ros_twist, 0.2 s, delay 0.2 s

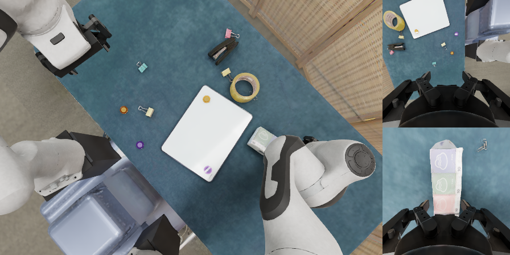R 638 -251 49, 1 -1 -100, -95 -31 0, 85. L 324 298 332, 0 1 -100, -100 1 0, 85. Camera 376 -20 841, 7 8 -99, 78 -62 0

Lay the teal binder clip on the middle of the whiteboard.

right_twist: {linear: {x: -0.008, y: -0.060, z: 0.079}, angular: {x: 0.00, y: 0.00, z: 0.00}}
right_gripper: {position: 0.085}
left_twist: {linear: {x: 0.000, y: 0.000, z: 0.000}, angular: {x: 0.00, y: 0.00, z: 0.00}}
left_gripper: {position: 0.085}
